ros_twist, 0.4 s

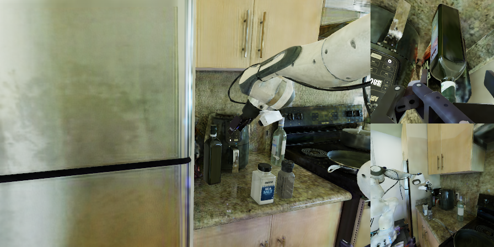R 562 129 299, 54 19 -82, -35 93 -2, 75. Camera -167 661 530, 91 -36 -22, -37 -93 0

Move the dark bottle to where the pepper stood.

twist: {linear: {x: 0.092, y: 0.062, z: 0.067}, angular: {x: 0.05, y: -0.18, z: -0.14}}
gripper: {position: 0.075}
